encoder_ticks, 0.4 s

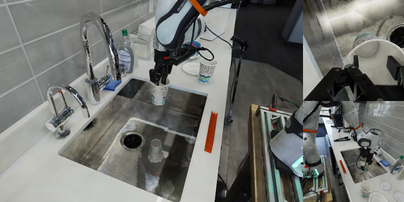R joints 2 18 -15 -132 10 151 -5, 517 -123 247, 2 0 -100, 28 96 0, 51. Camera 307 547 693, 27 -74 -61, -93 -38 4
2072,2250,1880,544,2164,3766,1986,51

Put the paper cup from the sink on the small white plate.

2063,2053,1806,472,2061,3639,2016,51
